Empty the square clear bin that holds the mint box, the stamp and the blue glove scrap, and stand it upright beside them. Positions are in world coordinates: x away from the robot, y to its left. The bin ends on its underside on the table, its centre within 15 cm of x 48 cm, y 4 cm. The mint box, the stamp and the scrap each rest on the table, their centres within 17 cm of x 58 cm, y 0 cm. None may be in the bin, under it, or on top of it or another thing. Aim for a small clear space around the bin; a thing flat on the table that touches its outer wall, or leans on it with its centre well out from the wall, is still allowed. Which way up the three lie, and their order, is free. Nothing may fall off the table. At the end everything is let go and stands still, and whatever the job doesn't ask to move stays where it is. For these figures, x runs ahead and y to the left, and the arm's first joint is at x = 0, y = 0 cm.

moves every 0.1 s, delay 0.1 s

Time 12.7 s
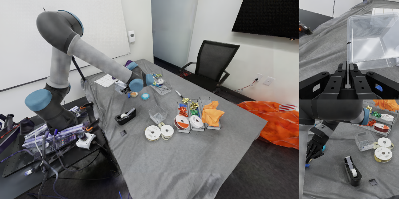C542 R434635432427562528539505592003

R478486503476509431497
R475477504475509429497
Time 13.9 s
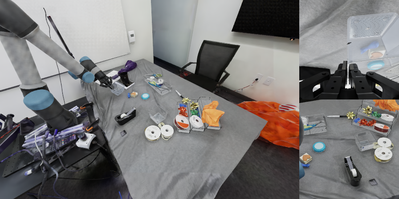C542 R412632438567567466552491585003

R488521505492501482497
R493519503495500489497
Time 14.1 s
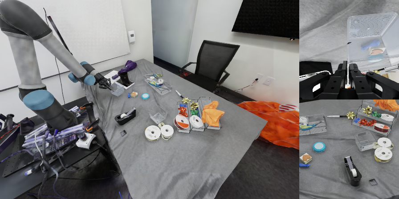C542 R410634438573557463551490585003

R497515502497500494497
R499512501499500497497
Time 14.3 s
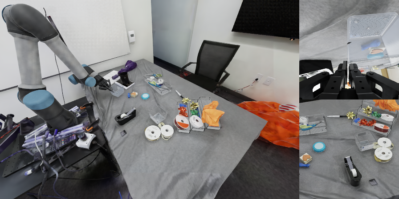C542 R409636439575554462551490585003

R500508501
R501506500
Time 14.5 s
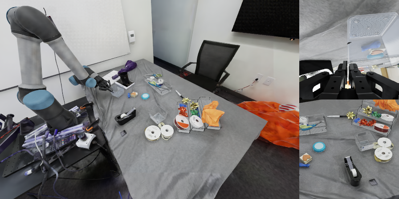C542 R409638439576553462551489586003

R501504500
R501502500
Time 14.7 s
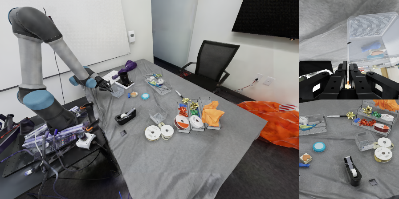C542 R409638439576553462551489585003

hold
hold
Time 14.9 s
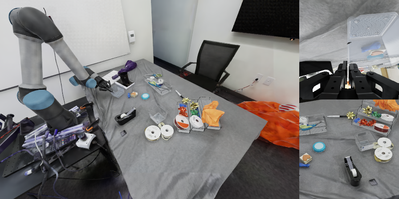C542 R409638439576553462551489585003

hold
R501501500499500500537
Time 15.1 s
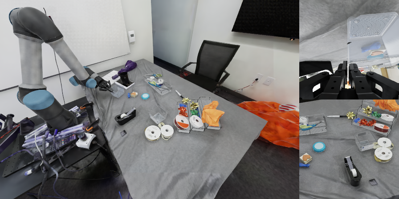C542 R409638439576553462551489585003

R501501500499501500537
R500496500500500502537
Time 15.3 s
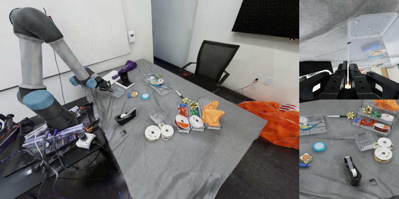C542 R409638439576553462551489585003

R498492501501500503537
R493478502504500508531
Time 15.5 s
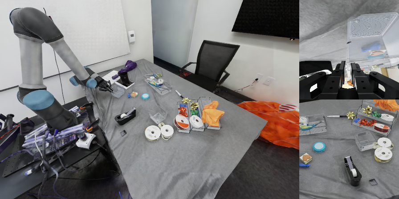C542 R409638439575553461551490585024

R489466504506499511517
R484451505509498516540
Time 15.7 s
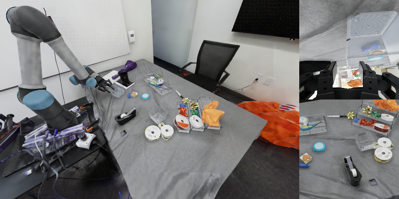C542 R409636439574556462551490585040

R480440507511498519537
R478437507512497520540
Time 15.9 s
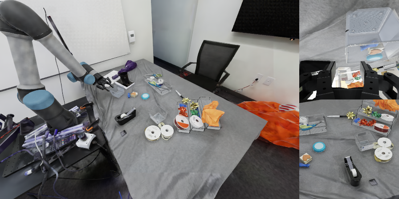C542 R407630440570562465551490585041

R478437508512497520540
R481448506510498517536
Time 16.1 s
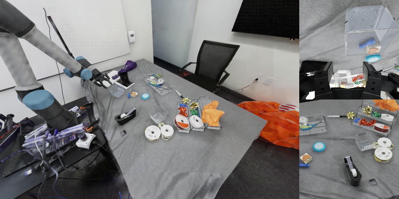C542 R405622441565569469551490585062

R485458505508498513522
R490472503505499509509
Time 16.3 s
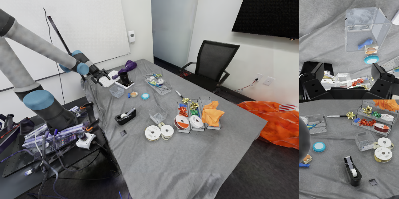C542 R402616442560575472551490585080

R494483502503499505500
R496490501502499503500
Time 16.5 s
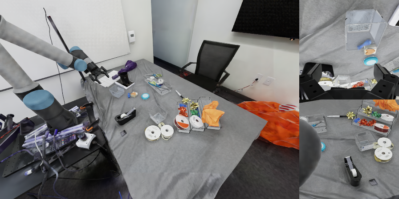C542 R401613442558577474551490585085

R498495501
R499497500
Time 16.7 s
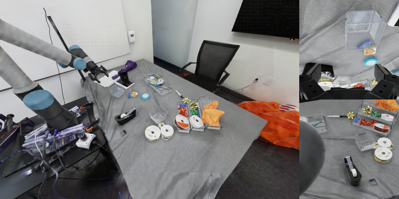C542 R401612443557578474551490585085

R499498500
hold
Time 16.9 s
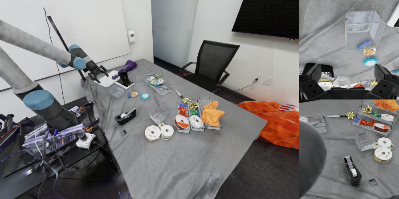C542 R401612443557578475551490585085

hold
hold
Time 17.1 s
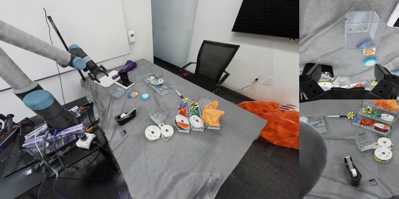C542 R401612443557579475551490585085

hold
hold
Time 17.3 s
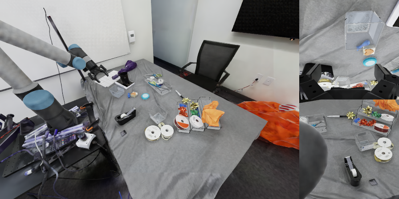C542 R401612443557579475551490586085

hold
hold
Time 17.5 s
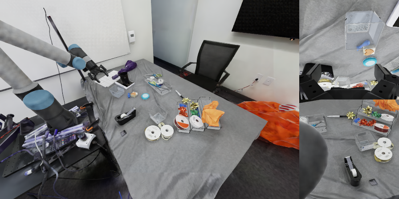C542 R401612443557579475551490586085

hold
hold
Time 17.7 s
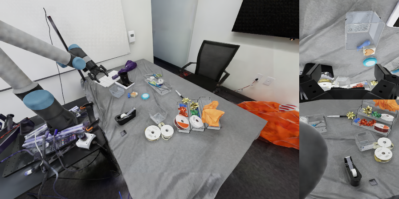C542 R401612443557579475551490586085

hold
hold
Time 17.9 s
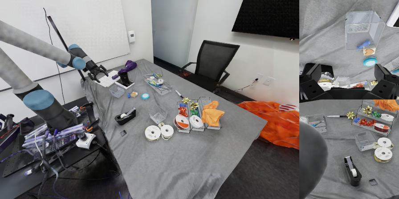C542 R401612443557579475551490586085

hold
hold
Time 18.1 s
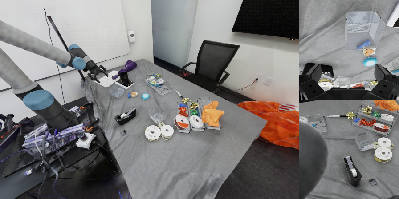C542 R401612442557579475551490586085

hold
hold
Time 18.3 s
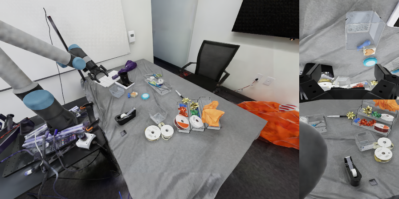C542 R401612442557579475551490586085

done
